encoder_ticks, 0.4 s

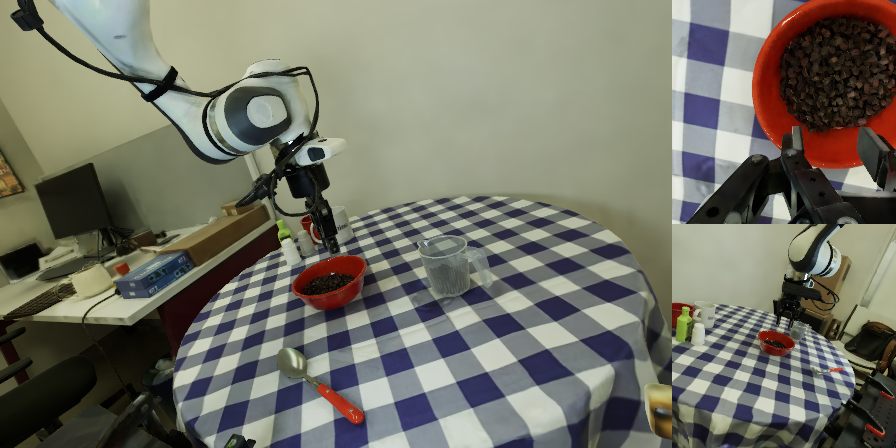R joints 15 26 -17 -124 10 148 34, 561 -32 116, -1 -2 -100, 68 73 -2, 45. Camera 88 -415 343, 77 57 -29, 50 -82 -30
2214,2340,1853,637,2161,3732,2430,45

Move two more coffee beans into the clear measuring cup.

2240,2351,1861,604,2190,3779,2491,44
